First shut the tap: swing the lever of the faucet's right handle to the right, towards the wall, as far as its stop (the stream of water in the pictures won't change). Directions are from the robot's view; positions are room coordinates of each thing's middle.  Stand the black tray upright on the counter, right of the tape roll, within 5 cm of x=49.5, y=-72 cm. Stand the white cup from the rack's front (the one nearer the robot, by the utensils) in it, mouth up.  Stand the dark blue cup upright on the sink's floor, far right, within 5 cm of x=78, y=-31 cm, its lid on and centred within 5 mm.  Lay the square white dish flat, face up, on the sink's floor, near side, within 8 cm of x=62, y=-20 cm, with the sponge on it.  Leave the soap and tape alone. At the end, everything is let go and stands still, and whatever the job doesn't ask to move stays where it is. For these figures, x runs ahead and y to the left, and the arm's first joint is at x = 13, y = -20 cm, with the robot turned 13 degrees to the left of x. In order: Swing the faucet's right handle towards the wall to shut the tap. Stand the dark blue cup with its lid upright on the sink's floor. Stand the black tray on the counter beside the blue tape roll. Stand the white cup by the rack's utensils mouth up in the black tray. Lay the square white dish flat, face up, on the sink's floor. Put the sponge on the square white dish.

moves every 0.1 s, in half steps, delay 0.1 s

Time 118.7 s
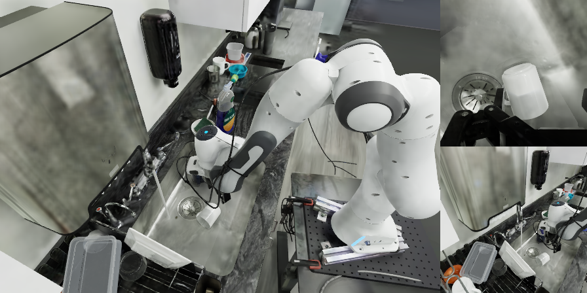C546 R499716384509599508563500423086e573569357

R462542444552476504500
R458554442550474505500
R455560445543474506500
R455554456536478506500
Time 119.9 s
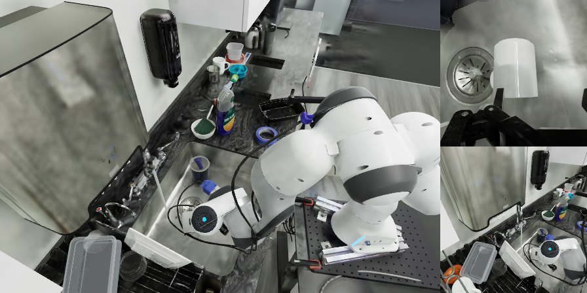C546 R495729367503588547579527445086e566581329

R462520481510490506500
R464518483509492506500
R466514488507494505500
R468512494507494505500
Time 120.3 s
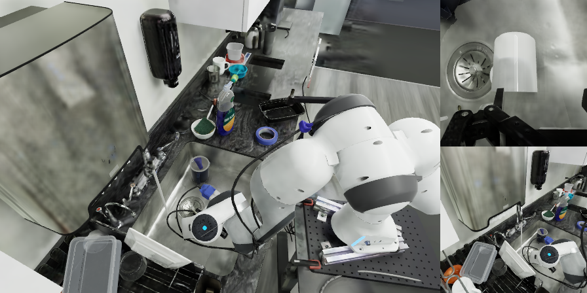C546 R494731365501587549580528448086e565582326

R470510494507496505500
R472508495505496504500
R473508493504496506500
R475508492505496504500
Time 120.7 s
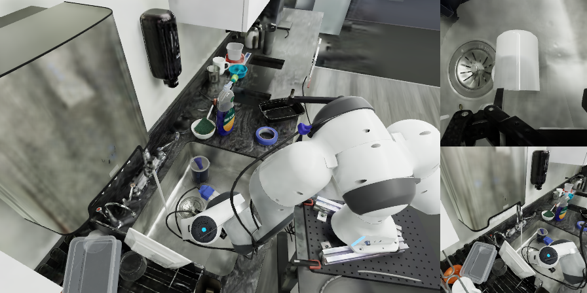C546 R492731365500587550580529448086e565584326

R483508495
R491506496
R496502500
hold
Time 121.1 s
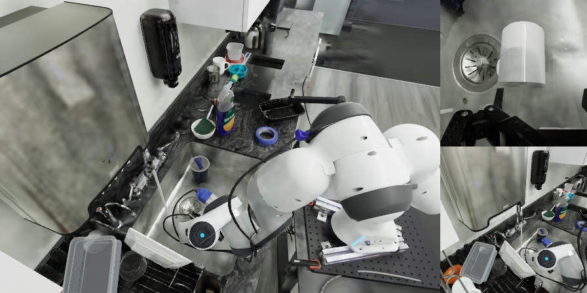C546 R490732364499586552581531450086e564585324

R501496503
R502496501
R503498499
R503498497
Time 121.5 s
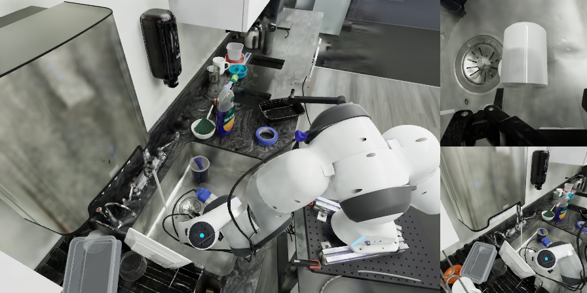C546 R489732365498586552581532450086e564586324

R503498497
R503498497
R503498497
R505498498
R505498498
R505498498
R505498498
R505498498
R505498498
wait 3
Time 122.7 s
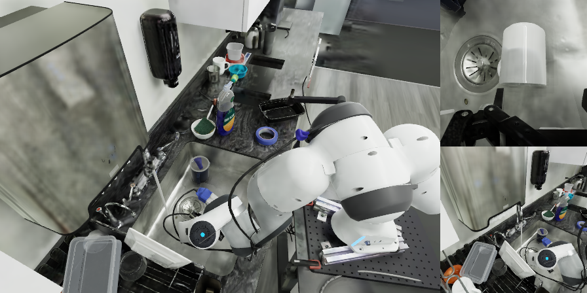C546 R490732365498586552581532450086e564585324

hold
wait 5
R484498513490502487500
R471494523483502474500
R460496536476504462500
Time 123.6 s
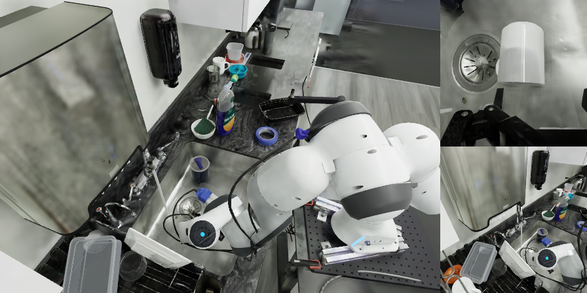C546 R490732365502587549582527450086e563585328

R450498545471506458500
R466526542478506468500
R483554532485504479500
R499576519493502486500
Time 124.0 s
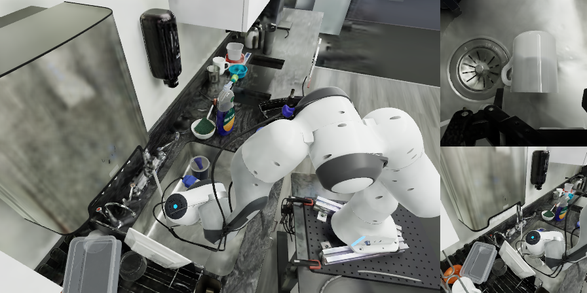C546 R484730373516591539584508446086e557587339

R508586507497500490500
R506578502499500493500
R499566502
R496554505
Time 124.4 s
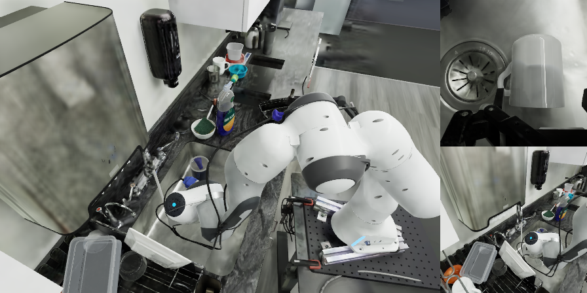C546 R487739375519590538584505446086e554591342

R494544504
R494540504
R494538504
R495540502
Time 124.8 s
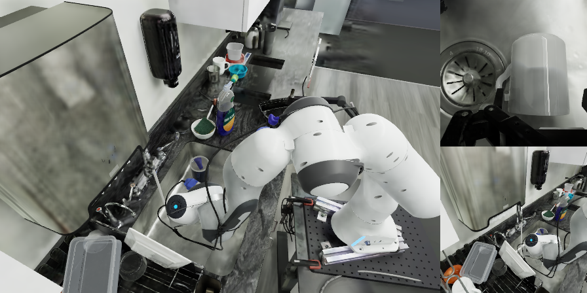C546 R488742376519590538584505446086e552594342

R495540502
R495538502
R494534500
R492528499
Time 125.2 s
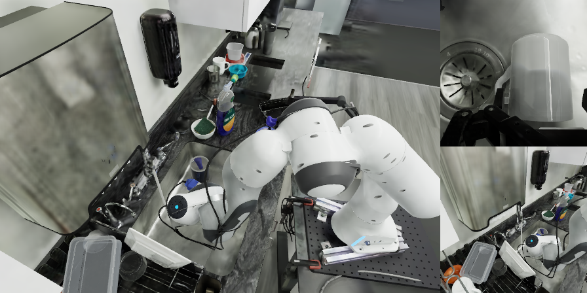C546 R488744377519590538584505446086e552595342

R493524497
R493522497
R494522498498502499460
R496516500498500499460
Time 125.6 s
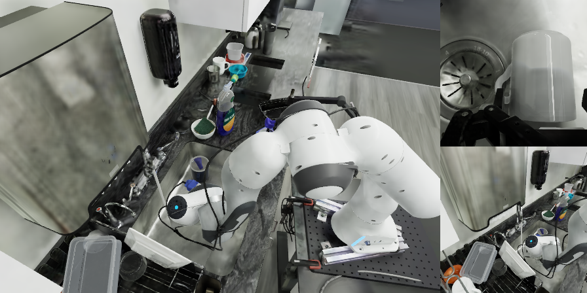C546 R487746377520591537584504445083e551596342

R497510501500500500460
R497502501500500500460
R502502501500500500460
R502502501501500498460
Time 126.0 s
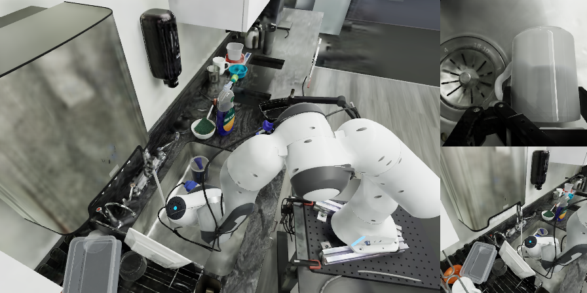C546 R487747377520591537584504445072e550598342

R502502501501500498460
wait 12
R503468510498500499490
R501436520494500500490
R501396546486502503490
R503360564479502504490
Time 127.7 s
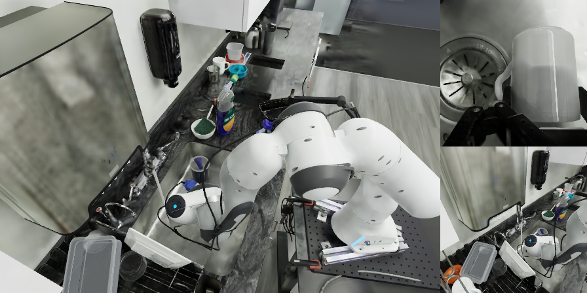C546 R485745379519591536584504446072e552595345

R511338580472502506490
R525368555477502504490
R533370552475502503490
R538374550473500504490
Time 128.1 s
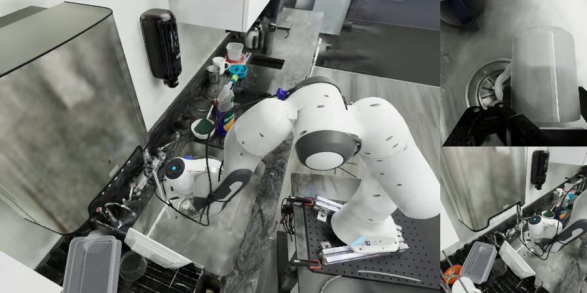C546 R483727393515596525583501445072e557585356

R537368558468500504490
R540358572467500508490
R543352582464500509490
R550352580465500512490
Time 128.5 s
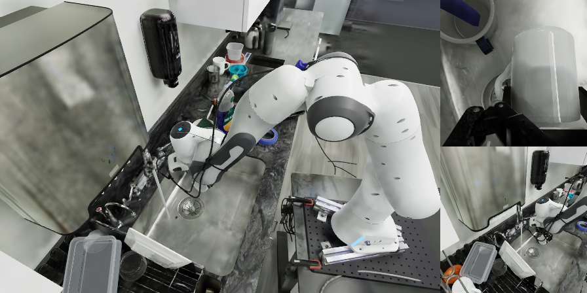C546 R484711406511599510583496444072e566576366

R551356576465500512490
R553358571465498512490
R552362568466498514490
R555364567468498515490
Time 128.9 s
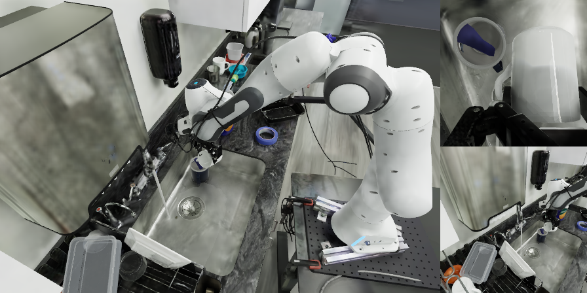C546 R490692421504600492583492445071e577568374

R559366569467500517490
R566368565469500518490
R572368563470502520490
R579372560472502521490
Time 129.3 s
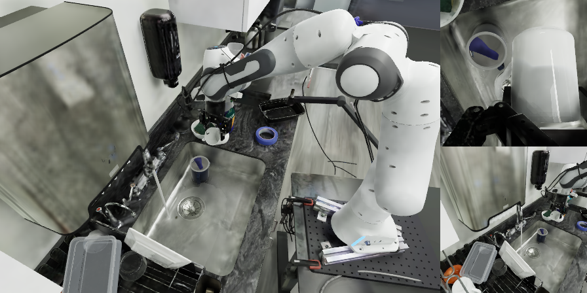C546 R498674435494597477583492445071e587564379

R585374558474502522490
R592376556476504523490
R596378556478504523490
R599382555480506524490
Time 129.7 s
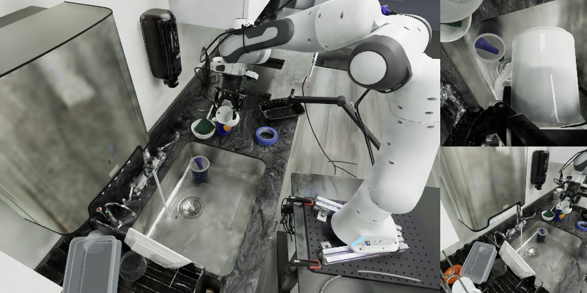C546 R510658447481592466582496443071e595561382

R601384553479506526490
R601388555481508527490
R603390556481510527490
R598394563483512527490
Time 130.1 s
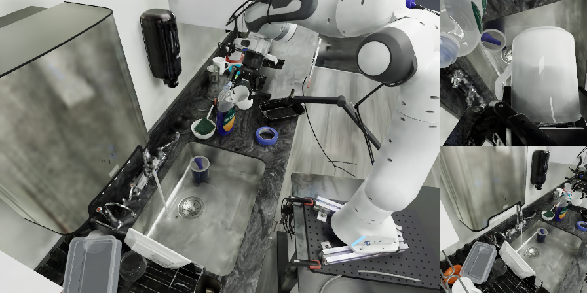C546 R525643459467585459579502439071e602560384

R595398568483514527490
R576412569486514525490
R558428571487514521490
R541444570487514516490
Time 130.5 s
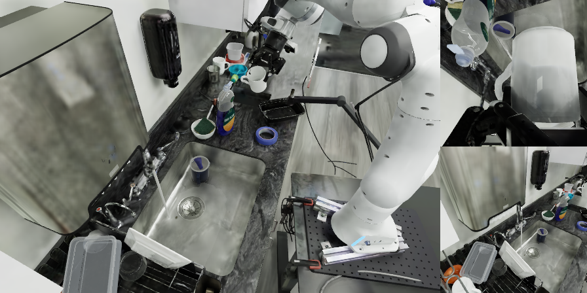C546 R539629471451576458573509432071e607560388

R523464550490508509490
R514472555491510507490
R509474564490512509490
R510468577489514511490
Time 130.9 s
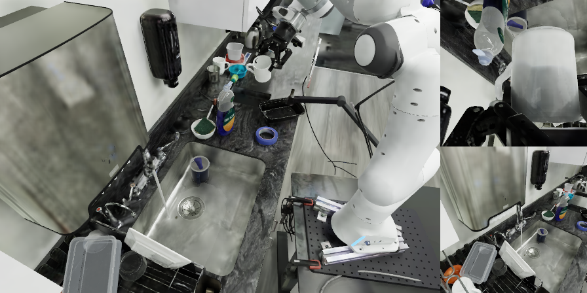C546 R541625481443571459567512427071e608564395

R512474563489512506490
R509482568488514504490
R503488574488518504490
R498490585488520504490
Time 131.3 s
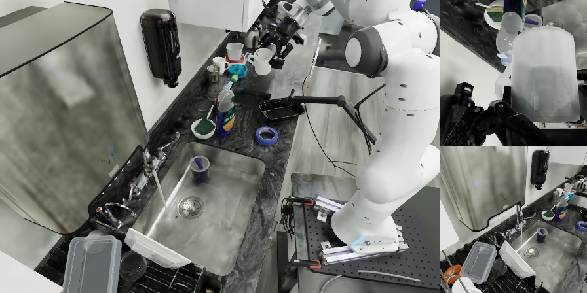C546 R543623493435566462560514422071e607569403

R499492566488516502490
R506504567487516501490
R509512568487516501490
R513520576486518503490
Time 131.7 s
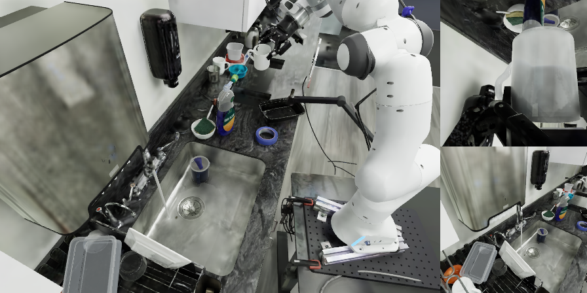C546 R544624504429562466552514416071e607576411

R509514558487514501490
R520526547487512501490
R529534540486512503490
R538542539486514503490
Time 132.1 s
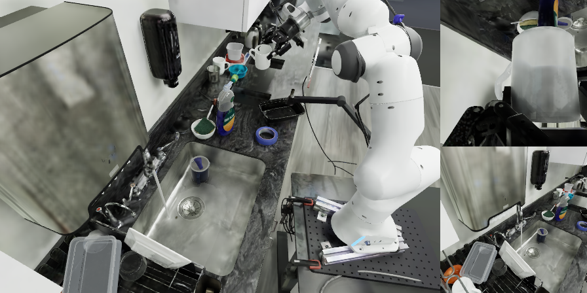C546 R547630514425559470545512412071e609583417

R532530528488510504490
R536536519488510504490
R539540511488508504490
R545550505490508504490
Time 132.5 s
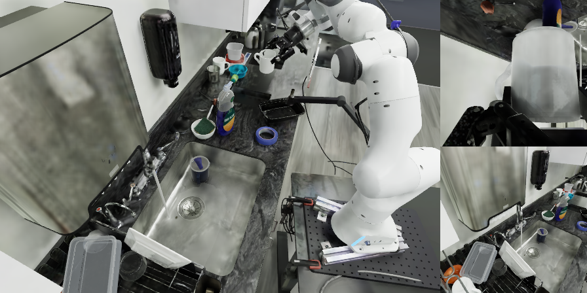C546 R554638519422556472539509409071e612587421

R535538499491506505490
R537544489491506505490
R537548483491506505490
R544556477491508505490
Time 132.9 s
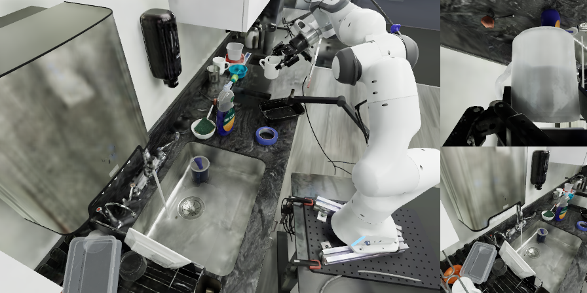C546 R561647521420553472536506407071e614590423

R534542479491506505490
R536546475491508505490
R535550473491508505490
R536556469494508504490
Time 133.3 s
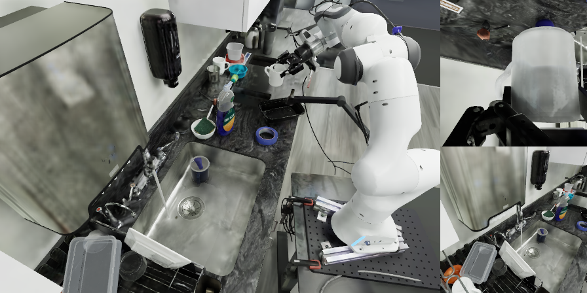C546 R568656519418550473533504406071e616590424

R529546471494508504490
R525540471494508504490
R520530471495506502490
R516526472495506502490
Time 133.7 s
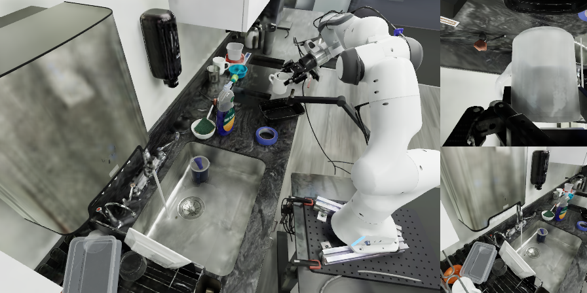C546 R574665516416547475530502405071e618591424

R512520475496504500490
R510514476497504501490
R508510480
R507506481497504501490
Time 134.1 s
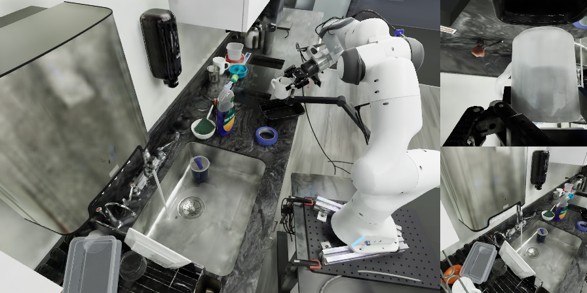C546 R576670514415546475529502404071e619591424

R507506481
R507504481
R506506481
R502502484
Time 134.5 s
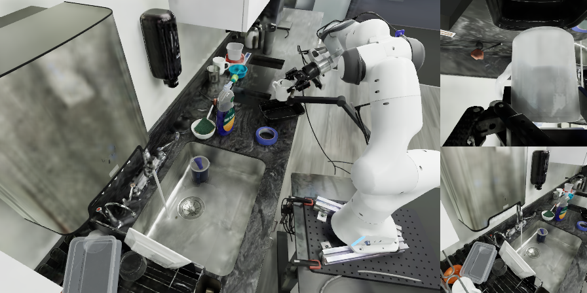C546 R578672513414545476528502404071e619591424

R499496487
R498492488
R497490490
R497490490
R497490490
R497490490
R497490490
R497492490
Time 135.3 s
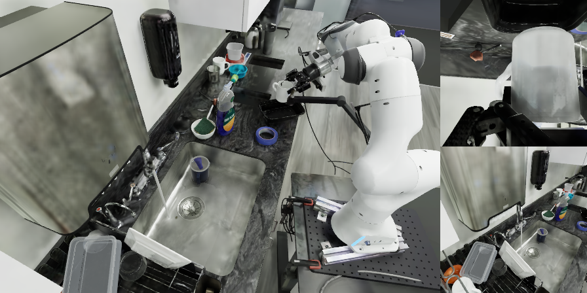C546 R578672513414545476528501404071e619590424

R497492492
R498496495
hold
hold
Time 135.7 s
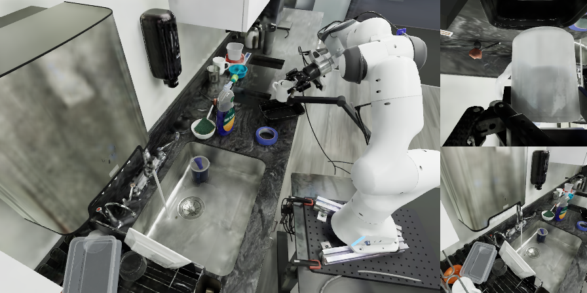C546 R577671512414545476527501404071e619589423

R502504501
R502504501
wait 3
R500530500
R498560499
R498586499
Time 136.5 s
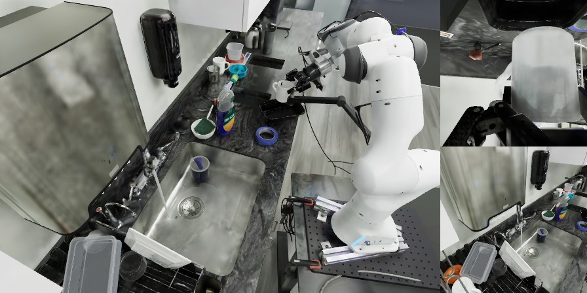C546 R578673512414546477526500404071e618589424

R496598499
R494594500
R492570503
R493554508502500505490
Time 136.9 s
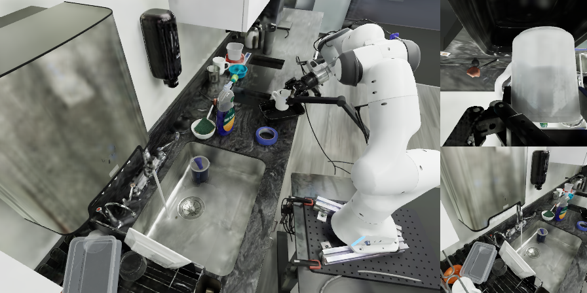C546 R578686510415547476526498404071e618593426

R494540510504500506490
R493534512504498506490
R493530512504498506490
R495526513504498506490
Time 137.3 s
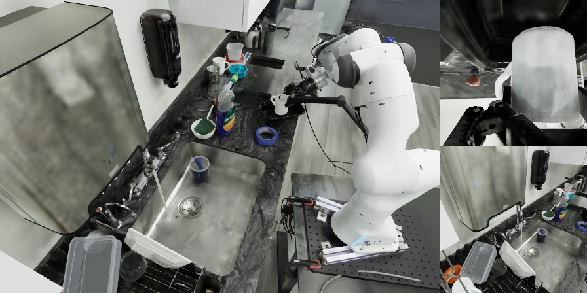C546 R578691509415547476526497403071e617596427

R494524515504498506490
R496524516506498507490
R496524516506498507490
R496526516506498507490
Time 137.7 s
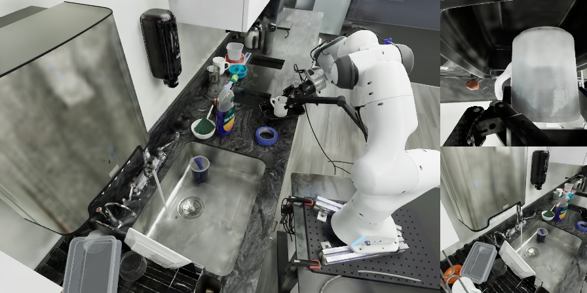C546 R578694509415547476526498403071e617597428

R496520516504498506490
R496514516504498506490
R496508516504498506490
R497506514504498506490
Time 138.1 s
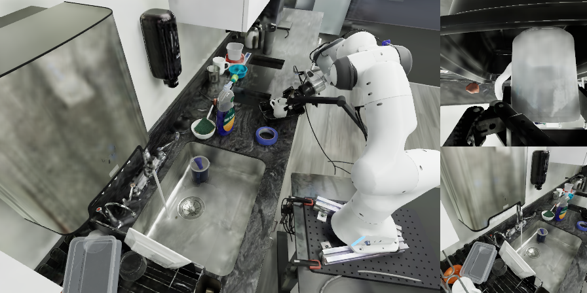C546 R577696510415547476526498403071e617599428

R497506514504498506517
R497506514504498506517
R497506512504498506517
R501506509502498505511
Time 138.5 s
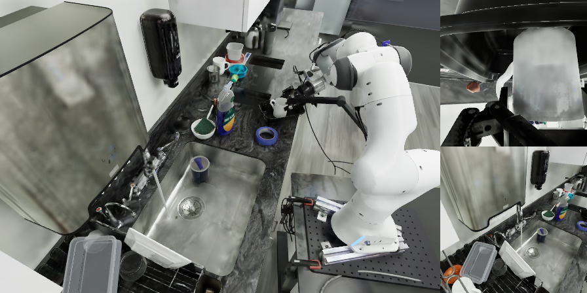C546 R577696511415547476526499403086e618600429

R500504504
hold
R499498497
R498494495
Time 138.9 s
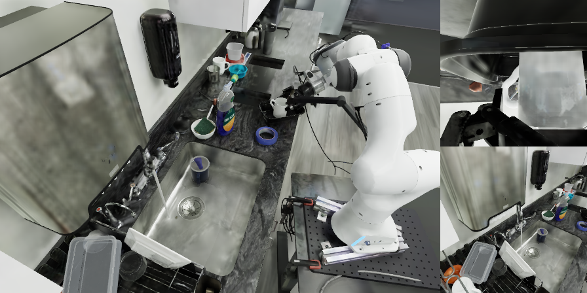C546 R577697512414546477526500404089e618602430

R498494495
R500496496
R501498496
hold
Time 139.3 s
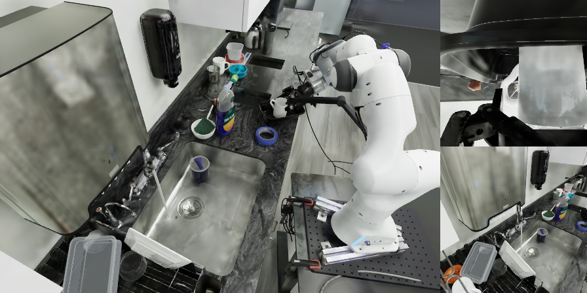C546 R577697512414545476527500404089e618602430

hold
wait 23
R521476506
R546450514
R558406517500500496500
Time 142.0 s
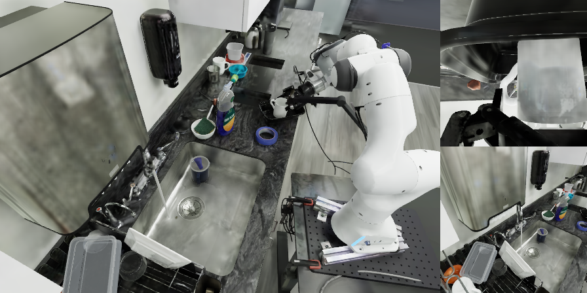C546 R578695511414545476527500404089e619600429

R564374519499500493500
R549350513496498488500
R531340508496498483500
R513340499493496475500
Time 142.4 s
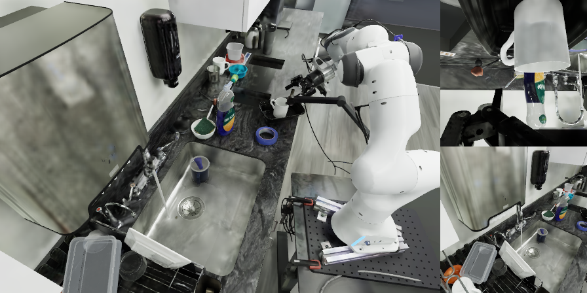C546 R586675513416548476526497404089e621592425

R502344494491496468500
R492350488489496463500
R485354483488498459500
R477358476487498456500
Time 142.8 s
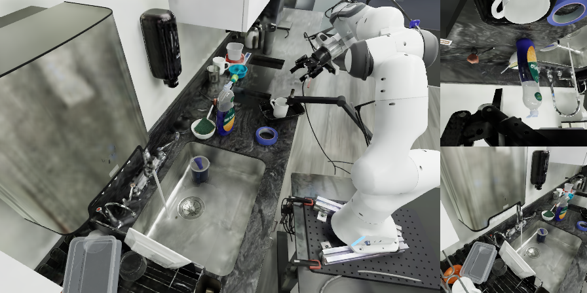C546 R586651511425559472526488404089e620581417

R471362471488500454500
R457370461490502455490
R448380453490504455490
R437396436492504456486
